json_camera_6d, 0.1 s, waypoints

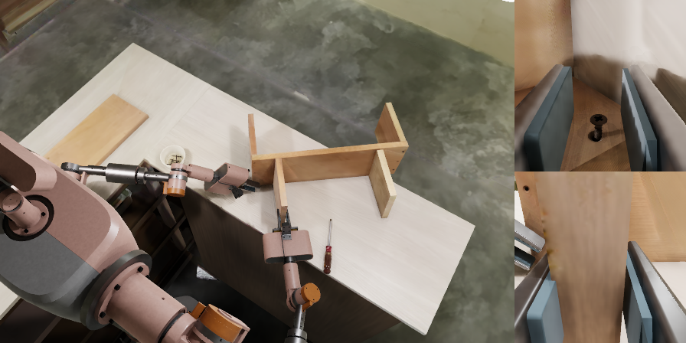R 82 135 1391, -9 -82 56, 100 -8 5, 19. L -11 53 1498, 79 22 57, -60 45 66, 20. Camera 1362, 0 -49 -87
{"right": {"position": [0.082, 0.135, 1.391], "rotation": [-0.004, -0.566, -0.824, 0.996, -0.079, 0.050], "gripper": 0.019}, "left": {"position": [-0.011, 0.053, 1.498], "rotation": [0.106, 0.866, -0.489, -0.598, 0.449, 0.664], "gripper": 0.020}}

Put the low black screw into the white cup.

{"right": {"position": [0.082, 0.135, 1.391], "rotation": [-0.008, -0.565, -0.825, 0.996, -0.078, 0.044], "gripper": 0.014}, "left": {"position": [-0.011, 0.051, 1.500], "rotation": [0.103, 0.870, -0.482, -0.598, 0.442, 0.669], "gripper": 0.020}}
